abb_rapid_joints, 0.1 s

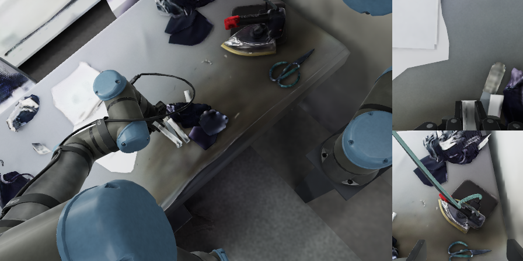R joints -73 -54 -111 -79 82 16, 374 -373 428, 48 -2 -88, -2 -100 2, 88. L joints -102 -104 -122 -45 88 -23, 438 71 38, 1 -5 -100, 20 -98 5, 17. Camera -1 -1 864, 39 -2 -92, -56 -80 -22
T_ROB_R: MoveAbsJ [-72.6,-54.3,-111.4,-78.5,82.1,15.7], vmax, fine, tool0;
T_ROB_R: g_MoveTo 87.6;
T_ROB_L: MoveAbsJ [-101.5,-104.4,-121.7,-44.5,87.6,-23.3], vmax, fine, tool0;
T_ROB_L: g_MoveTo 16.9;

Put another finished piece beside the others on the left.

T_ROB_L: MoveAbsJ [-101.6,-102.4,-120.6,-47.3,87.6,-23.4], vmax, fine, tool0;
T_ROB_L: g_MoveTo 0.4;
